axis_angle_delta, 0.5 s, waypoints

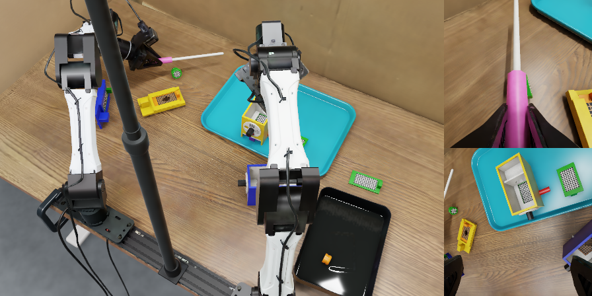R 369 -17 286, 38 26 -89, -30 -87 -38, 89. L 504 409 74, 56 -60 -57, -70 -71 6, 18. Camera -259 -285 1067, 48 29 -83, 51 -86 -1

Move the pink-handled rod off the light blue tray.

right position: 0.0 0.0 0.0; rotation: 0.50 -0.86 0.08 0.2; gripper: 9.0
left position: -1.8 9.2 0.9; rotation: 0.05 -0.53 0.84 9.4; gripper: 0.0
